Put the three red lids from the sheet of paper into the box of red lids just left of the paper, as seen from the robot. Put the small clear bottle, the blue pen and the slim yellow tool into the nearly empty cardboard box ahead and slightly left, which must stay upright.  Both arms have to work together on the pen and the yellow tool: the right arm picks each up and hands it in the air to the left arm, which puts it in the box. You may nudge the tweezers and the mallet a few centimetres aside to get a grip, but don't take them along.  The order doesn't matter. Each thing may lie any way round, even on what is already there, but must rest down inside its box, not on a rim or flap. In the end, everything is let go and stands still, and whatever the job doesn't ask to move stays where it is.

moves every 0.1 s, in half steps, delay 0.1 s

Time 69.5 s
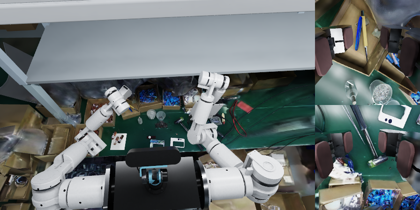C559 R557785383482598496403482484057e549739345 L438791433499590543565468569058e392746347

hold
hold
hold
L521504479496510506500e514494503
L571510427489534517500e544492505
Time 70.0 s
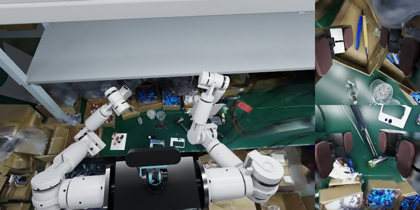C559 R557785383482598496403482484057e549739345 L439791432499591542566469568058e393745347

L615510373486556527500e574492503
L618504351488566533500e588490500
L593496368492562532500e580488497
L556492415497542522500e554490496
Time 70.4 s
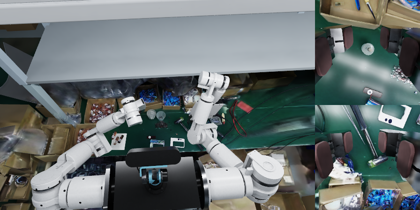C559 R557785383482598496403482484057e549739345 L460792406494593535593492537058e406743348

L522496469499516508500e522496497
L504500494
hold
hold
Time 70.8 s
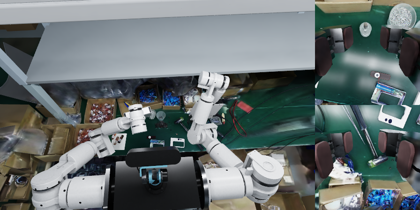C559 R557785383482598496403482484057e549739345 L465791398493593535597498525058e412742348

hold
L498512502
L496522506
L494526506
L494526506
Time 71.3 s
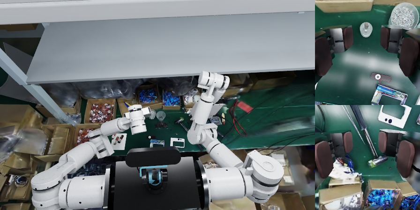C559 R557785383482598496403482484057e549739345 L464794399493594535597498525058e411744347

L494526506
L495526508e501522486
L495528510e505524482
L500528506
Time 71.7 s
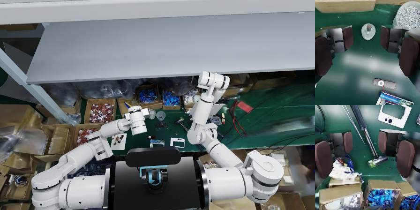C559 R557785383482598496403482484057e549739345 L463800401493593535597498525058e409747345

L498526506
L495526508
L497528510
L497528510e505522482
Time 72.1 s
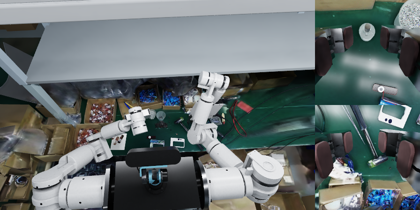C559 R557785383482598496403482484057e549739345 L463805403493594535597498525058e408750344

L498516504e513522481
L500508498498500500487
L500504500500500500487
L500502500500500500489
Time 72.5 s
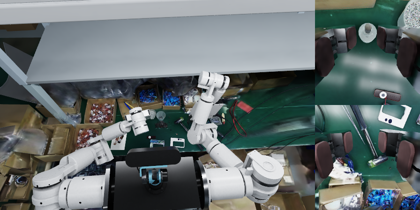C559 R557785383482598496403482484057e549739345 L462809404493594534597498525046e408753341

L500500500500500500490
L500500500500500500507
hold
hold
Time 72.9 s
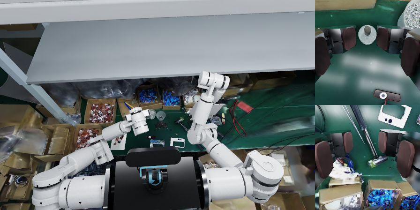C559 R557785383482598496403482484057e549739345 L462809404493594535597498525035e408753341

hold
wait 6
L500492500
L500484500
L500476500e518498497
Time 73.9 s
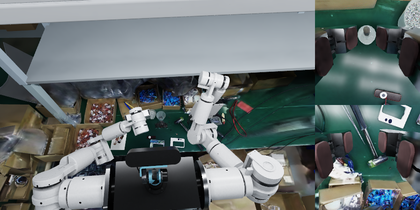C559 R557785383482598496403482484057e549739345 L462808404493594534597499525035e409753341

L502472500e520496499
L504474498
L502472500
L502472500
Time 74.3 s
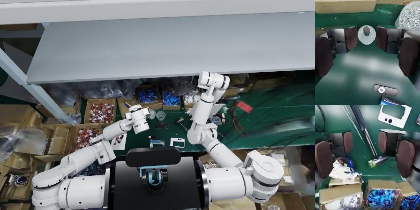C559 R557785383482598496403482484057e549739345 L462803404492594534597499525035e412752342

L502482500
L500480500
L500474498
L502472498
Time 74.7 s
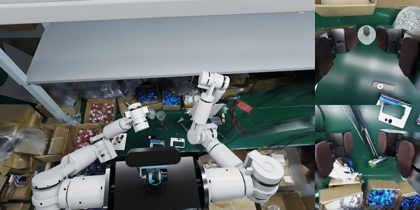C559 R557785383482598496403482484057e549739345 L462798403492594534597499525035e414749343

L502472500
L502472500
L502482500
L500494500e491488509
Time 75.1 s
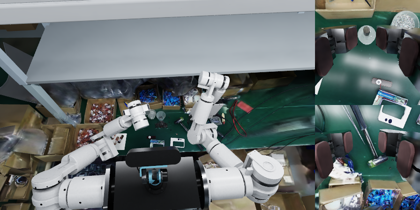C559 R557785383482598496403482484057e549739345 L463792403493594534597499525035e415746345

Le489492509
hold
hold
hold
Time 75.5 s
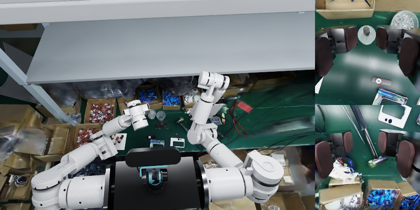C559 R557785383482598496403482484057e549739345 L463792403493594534597499525035e413744346

L489502513e483494509
L459510545500502502500e440480526
L421510577e393460539
L394502589e371444540
L392492581e380442528
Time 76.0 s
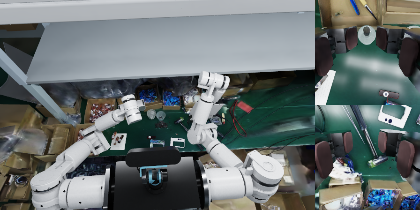C559 R557785383482598496403482484057e549739345 L452793414493594534597499523035e400740351

L422488555502496500500e419458515
L464492522e466482506
L492498503
hold
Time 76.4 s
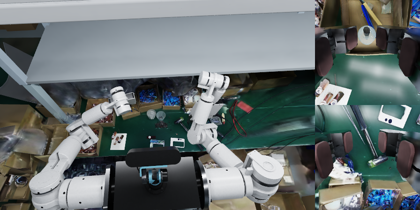C559 R557785383482598496403482484057e549739345 L439792423492594535597499525035e385732354

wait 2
L500512500
L500524500
L500528500e515536485
L498528498e521544481
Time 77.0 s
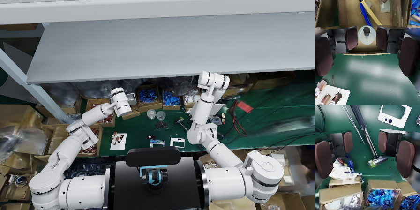C559 R557785383482598496403482484057e549739345 L440794424492593535597499524035e385734353

L504524494
L502522498
L500526500
L498530498e517536481
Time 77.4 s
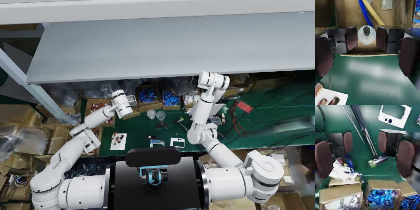C559 R557785383482598496403482484057e549739345 L440799423493593535597498525035e387740351

L498530500e524542478
L504524496
L502520496
L500522498
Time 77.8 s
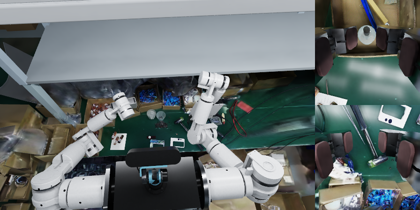C559 R557785383482598496403482484057e549739345 L440805423493593535597498525035e390746347

L498516500e515522487
L498510500e519520487
L504506496498500498512
L500502498498500500512
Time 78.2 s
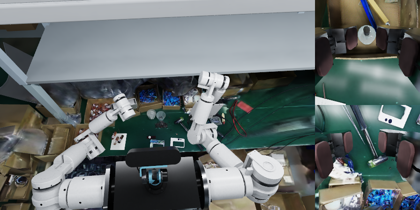C559 R557785383482598496403482484057e549739345 L440807424493593535597498525039e391749345

hold
hold
hold
hold
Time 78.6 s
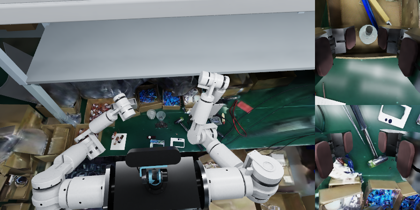C559 R557785383482598496403482484057e549739345 L440808423493594534597498525047e392749345

hold
L500500500500500500510
L500498500500500500510
L500488496
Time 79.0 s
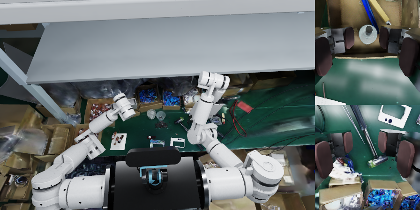C559 R557785383482598496403482484057e549739345 L440808423493594534597499525055e392749345

L503478492
L502472494e518498501
L504472494498500498500e520496503
L507474492
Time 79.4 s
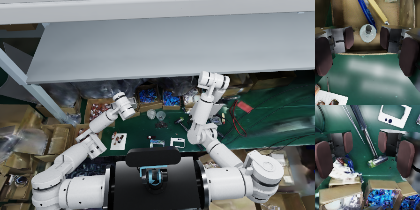C559 R557785383482598496403482484057e549739345 L440804422493594533597499525057e394748346

L502472494498500500500
L504472494
L502482498
L502482498498500498530
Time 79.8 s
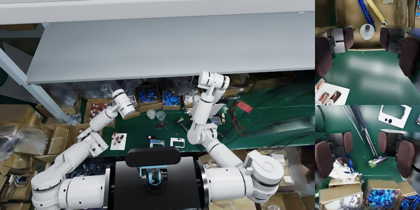C559 R557785383482598496403482484057e549739345 L440799420493594532597499525057e396746348

L502474498498500498530
L502470500500500500508
L500472498e495474516
L502472498e491472515
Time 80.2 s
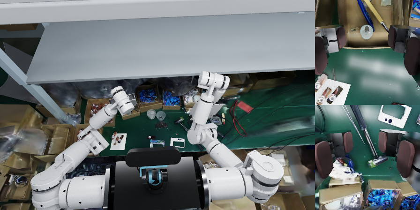C559 R557785383482598496403482484057e549739345 L441793420494595531597498525087e397743349

L498480500
L500494500
hold
hold
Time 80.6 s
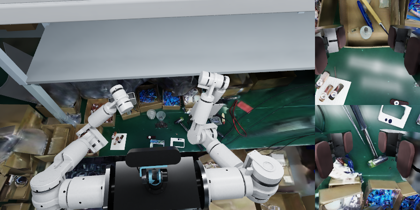C559 R557785383482598496403482484057e549739345 L441790420494595532597498525087e396740351

hold
L500500498498498500500e500498502
L501504492498496498500e500498502
L501506484498492498500e496502500
L502512474496486498500e498500500
L502516468496482498500e496500500
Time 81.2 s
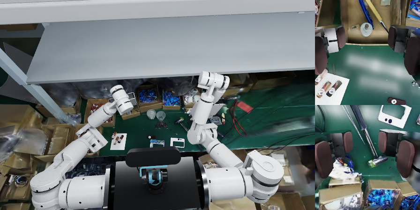C559 R557785383482598496403482484057e549739345 L441791417493595530595497530087e396740351

L499518460496480498500e494502500
L497520454494478498500e494502500
L495522450494474500500e494500500
L494524445494472500500e494500500
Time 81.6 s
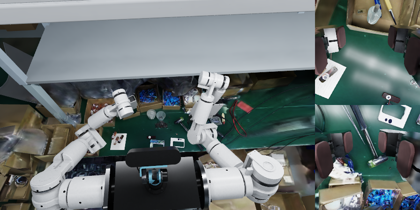C559 R557785383482598496403482484057e549739345 L441795408491596525589497546087e394740351

L490524443494472500500e492502499
L486524441496470502500e494502500
L484524441496470504500e494502500
L480522441496470504500e494502500
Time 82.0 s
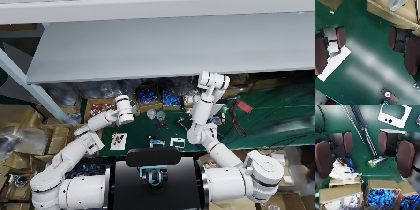C559 R557785383482598496403482484057e549739345 L439800395485597519576499566087e393741351

L478520442498470506500e494504498
L477520446498472506500e494502498
L477516450500476506500e492502497
L475514454500478506500e492504497
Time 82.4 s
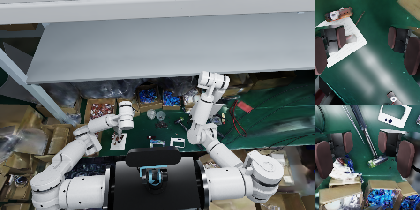C559 R557785383482598496403482484057e549739345 L434804383478597513559502581087e392741350

L477512458500478506500e494504498
L478510464502482506500e496502500
L484508471500486504500e494502500
L487506479500490504500e496500500
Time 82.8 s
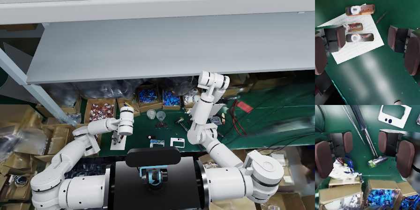C559 R557785383482598496403482484057e549739345 L430807375473596510545504589087e391742350

L491502489e498500500
L496500496e498500500
hold
hold
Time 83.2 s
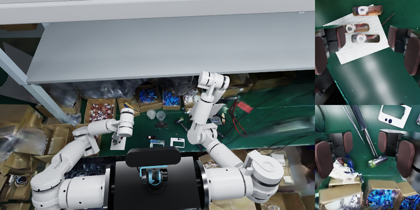C559 R557785383482598496403482484057e549739345 L428807372471595509543504590087e391744349

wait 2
L498512498504498502491
L496524498508498505491
L499532490506498504500e548578445
L501522490
L505518490
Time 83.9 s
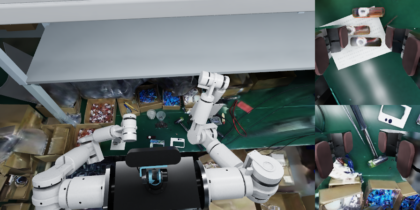C559 R557785383482598496403482484057e549739345 L427812372468594513541502591078e397754342

L500516500e518528475
L498514500500502502493e524532470
L504512494498500500493
L502506498500500500492
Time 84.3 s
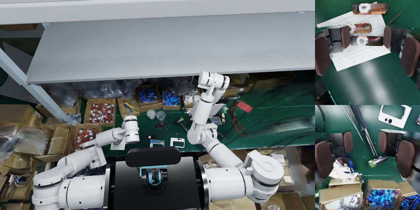C559 R557785383482598496403482484057e549739345 L427814372467593513541502591071e400759337

L500506498500500500492e513516483
L500506498500500500495e517518481
L502506496500500500492
L502504498
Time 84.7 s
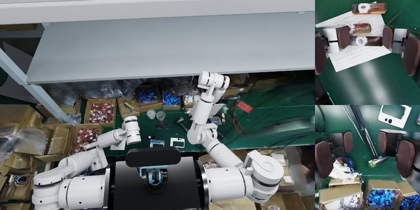C559 R557785383482598496403482484057e549739345 L427815372467593514541501591055e402761335

hold
L500496500
L500490500e519508491
L500482500e523506491
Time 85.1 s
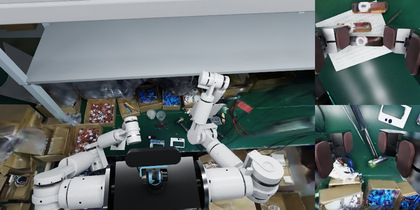C559 R557785383482598496403482484057e549739345 L427815372467593514541501591056e402762335

Re500500500 L502490496e506496504
L502488500
Re500500500 L500490502e497490510
L500484500494500496500
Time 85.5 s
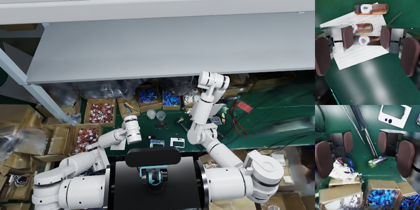C559 R557785383482598496403482484057e549739345 L427813371467593513541502591055e404761335

Re500500500 L500486500e495486514
L500484502496498498500
Re500500500 L498488502e495486514
L500484502494498496500
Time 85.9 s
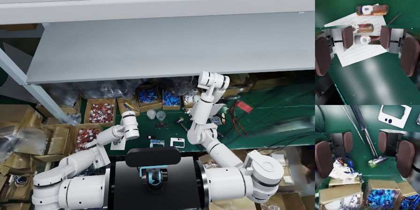C559 R557785383482598496403482484057e549739345 L427810371469595509541504591055e404759337

Re500500500 L498486502e493484516
L500482502494500496500
Re500500500 L500486500e491484515
L502486502496498498500
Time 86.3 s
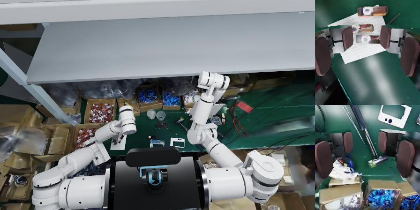C559 R557785383482598496403482484057e549739345 L427807371472596505541507591055e402755340

L500478502
Re500500500 L500484500e491482513
L502484500498500498500
L496474504496500498500
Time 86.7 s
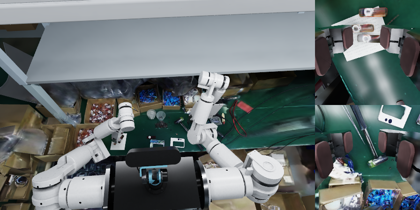C559 R557785383482598496403482484057e549739345 L427803371473596503540509591055e402752343

Re500500500 L500484502e493482512
L502484500
L498476502498500500500
Re500500500 L500484502e489480513
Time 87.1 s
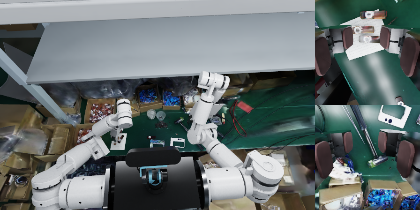C559 R557785383482598496403482484057e549739345 L427799371474596501540510591055e401748346

L500484500498500498500
L496474502
L500476502498500498500
L502488502e493484510
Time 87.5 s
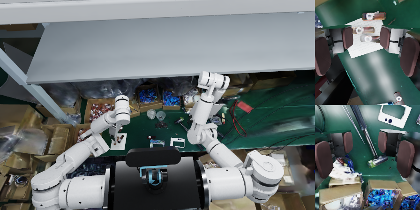C559 R557785383482598496403482484057e549739345 L427795371475597500540511591055e400745348

Le491490507
hold
hold
hold
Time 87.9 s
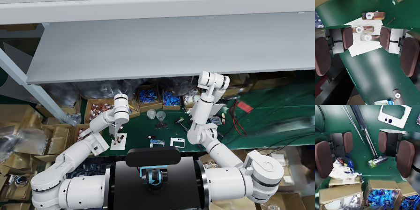C559 R557785383482598496403482484057e549739345 L427794371476597499540511591055e400743349

L500512500502500502532
L500524502504500502532
L500526502502500502509
L500528500502502502500
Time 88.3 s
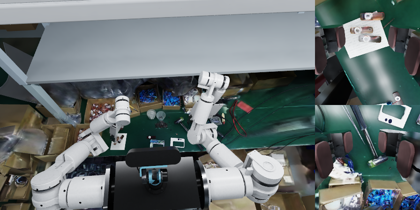C559 R557785383482598496403482484057e549739345 L427796372474597501540510591087e399744348

L500526500
L500524500502500500500
L500522502504500502500
L498520500
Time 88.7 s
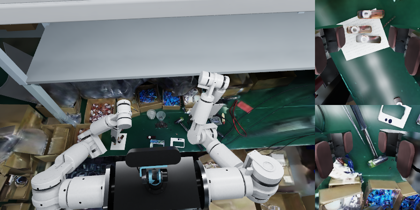C559 R557785383482598496403482484057e549739345 L427802372474596503541508591087e397747347

L500514500
L500512500502500502500e513522485
L500514500504500502500e517526481
L502516496504500502500
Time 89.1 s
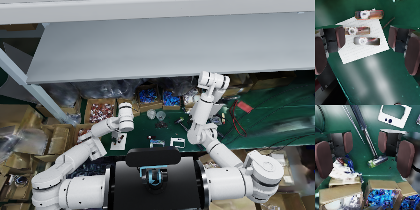C559 R557785383482598496403482484057e549739345 L427805373472596505540507591087e397749345

L500512498
L500510498502502502500
L500510500e513520485
L500510500504500502500e515522481
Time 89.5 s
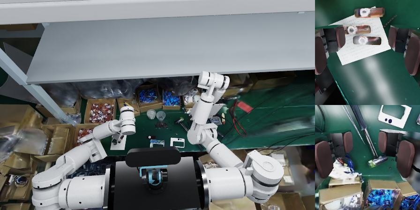C559 R557785383482598496403482484057e549739345 L427808373471595507541506591087e398752343

L502510496
L500508498
L500506500
L500506500502500500500e513514487
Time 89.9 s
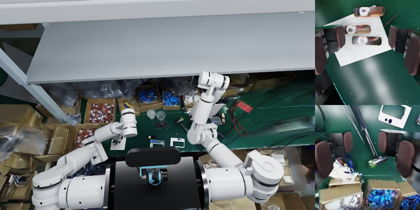C559 R557785383482598496403482484057e549739345 L427809372470595509541505591087e400755341

L500506500e515518485
L502506496502500502500
L500504498
L502506498
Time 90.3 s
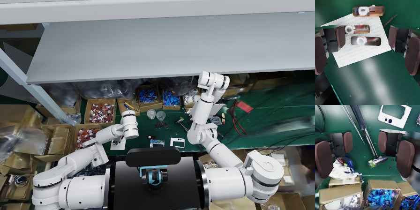C559 R557785383482598496403482484057e549739345 L427810373469595510541503591087e401757339

L500506500
L500504500
L500504500502502500500e511512487
L500504500e511514485
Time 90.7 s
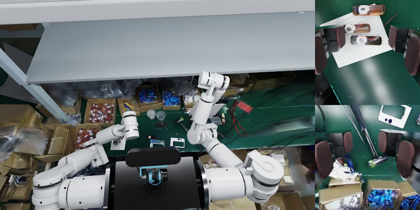C559 R557785383482598496403482484057e549739345 L427811373469594511541503591087e402758339

L502506496500500502500
L500506498
hold
hold
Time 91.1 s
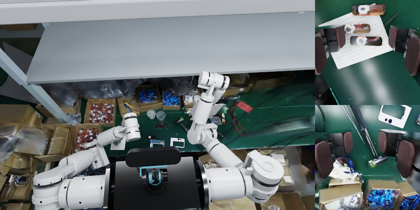C559 R557785383482598496403482484057e549739345 L427812372468594512541503591087e403760337

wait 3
L502506498504502500494
L504512496504504500494
L502512496
L500508500
